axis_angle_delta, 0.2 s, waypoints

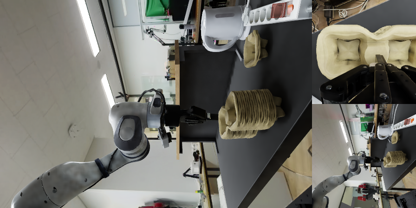R 389 -133 174, -4 3 -100, 41 91 1, 0. Camera -30 -588 298, 73 68 11, 7 9 -99

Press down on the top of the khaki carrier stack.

position: -0.2 -0.1 0.2; rotation: -0.62 -0.79 0.02 2.9
